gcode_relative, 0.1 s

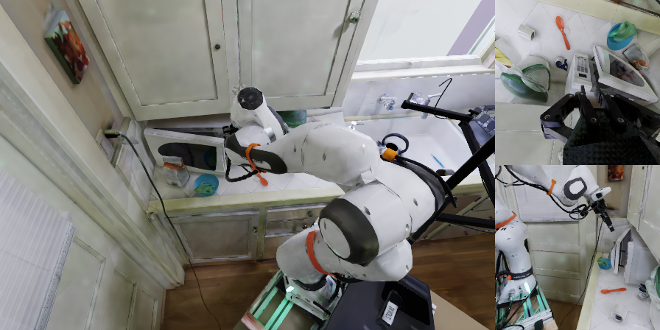R 481 -189 348, 42 -30 -86, 55 83 -3, 27. Camera -25 336 1051, 41 -47 -78, -75 -66 0

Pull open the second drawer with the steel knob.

G91 G1 X-7.3 Y-0.1 Z-8.1 A0.3 B0.7 C-0.1 S38.5
